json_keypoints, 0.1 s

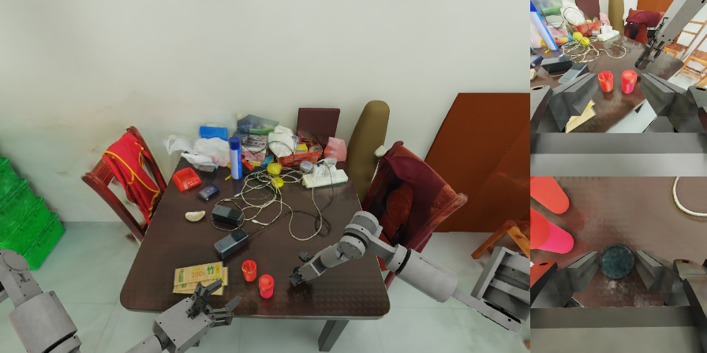R 519 -119 58, 28 24 -93, 64 -77 -1, 52. L 408 105 172, 68 -57 -46, -64 -77 0, 60. Base. Camera 105 -1 900, 73 0 -68, -1 -100 0
{"right": {"points": [485.2, -148.0, 169.2, 495.9, -91.6, 57.9, 541.7, -146.6, 57.4]}, "left": {"points": [326.4, 174.3, 226.4, 382.6, 75.0, 171.9, 433.7, 136.0, 171.6]}, "base": [0.0, 0.0, 0.000]}

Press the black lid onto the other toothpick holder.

{"right": {"points": [482.8, -125.9, 184.0, 500.3, -70.8, 74.4, 539.5, -118.0, 74.1]}, "left": {"points": [326.2, 174.2, 226.4, 382.1, 74.6, 171.9, 433.9, 136.4, 171.6]}}
